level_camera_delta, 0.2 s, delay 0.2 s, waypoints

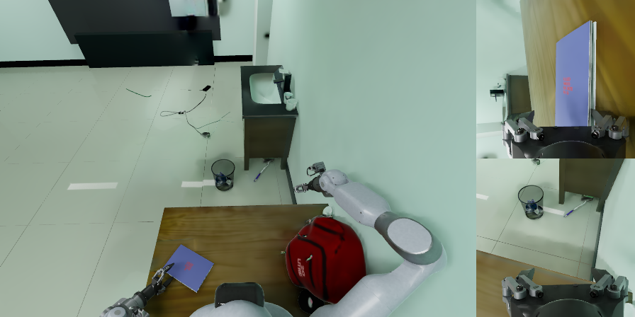R 313 959 707, -15 84 53, 96 -1 29, 90. L -330 1159 371, 52 40 75, -16 91 -38, 90. Camera 1208, -1 72 69, 100 2 0

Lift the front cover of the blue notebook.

L507475511500500500500
